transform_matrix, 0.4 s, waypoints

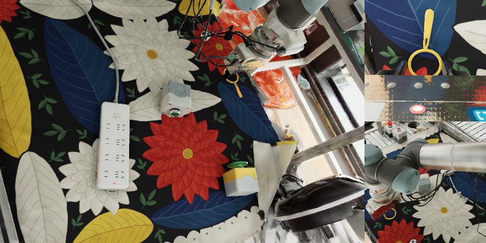R 484 305 47, 0 1 -100, 4 -100 -1, 58. Camera 799 -376 760, -24 50 -83, 39 83 39
matrix: 0.999 0.038 -0.003 0.484 0.038 -0.999 0.006 0.305 -0.003 -0.006 -1.000 0.047; gripper: 0.058

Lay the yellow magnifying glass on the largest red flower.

matrix: 1.000 0.028 -0.002 0.585 0.028 -1.000 0.006 0.177 -0.002 -0.006 -1.000 0.050; gripper: 0.045
